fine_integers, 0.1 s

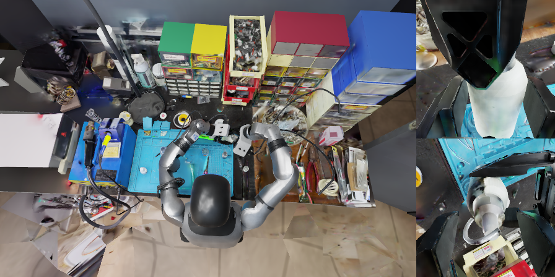R 330 -87 122, 21 37 -90, 21 89 41, 53. L 332 -74 86, -8 -86 -50, -97 19 -18, 45. Camera -30 11 1007, 36 2 -93, 5 -100 0
32963,-8657,12197,3750,28862,6020,5286,33226,-7436,8594,13457,-18157,9768,4473

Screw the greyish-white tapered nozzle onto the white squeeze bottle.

32852,-8502,12563,-1747,28373,5164,5382,33228,-7436,8597,13454,-18163,9777,2779
